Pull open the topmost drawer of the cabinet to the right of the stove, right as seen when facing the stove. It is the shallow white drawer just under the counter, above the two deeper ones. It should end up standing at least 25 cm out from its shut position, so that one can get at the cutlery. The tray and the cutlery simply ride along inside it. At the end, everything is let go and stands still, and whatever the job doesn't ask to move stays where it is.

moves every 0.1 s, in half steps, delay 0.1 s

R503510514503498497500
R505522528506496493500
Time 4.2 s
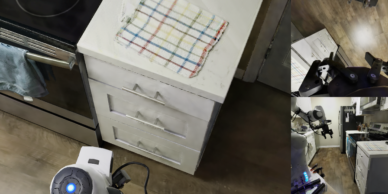C563 R478766318506597522419518444087e535671205

R512552570515492483494
R518580607523488476494
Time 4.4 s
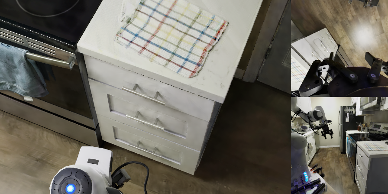C563 R478767320507597524421520443087e534670206

R522604633527486470491
R521618642528486468495
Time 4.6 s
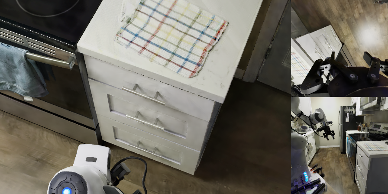C563 R481773330515593535426533442081e527668213

R516622646526484468490
R508614638522486474495
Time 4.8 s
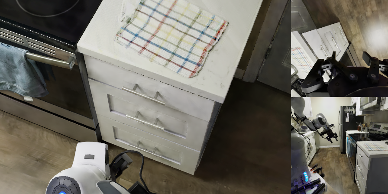C563 R484782340523587543433546442076e519666224

R494584612516488485495
R493578614516490487500
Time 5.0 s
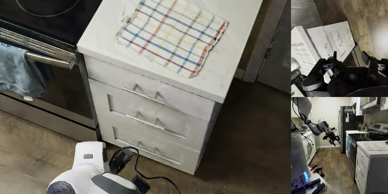C563 R486790347527583549439554442072e515665236

R489554592512492493495
R495564609518492486500
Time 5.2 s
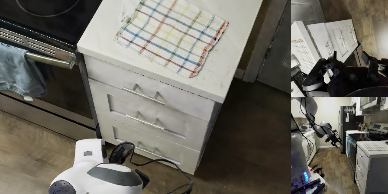C563 R486793352528581552442557442071e515665245

R505576629524490480492
R508592649529488476495
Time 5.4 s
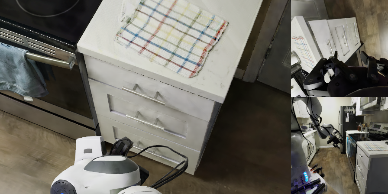C563 R487797358530577556446563443066e516667255

R508608660529486476492
R510618664529486474495
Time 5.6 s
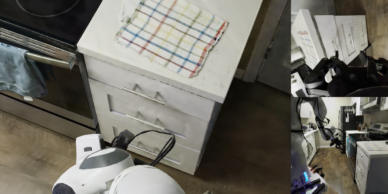C563 R490803371534567566456573448061e518672271

R513622667529486474492
R515620666530486473495
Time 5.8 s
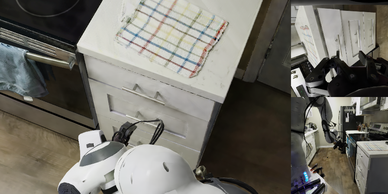C563 R492811382536560572464580452056e520679284

R516608659530486473493
R518598652530486473500
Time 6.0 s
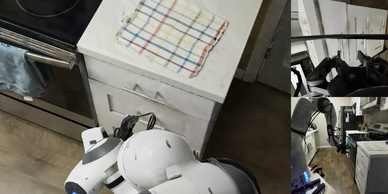C563 R494817390536554576470584455052e520686293

R517578633526488477495
R515560616523490481500
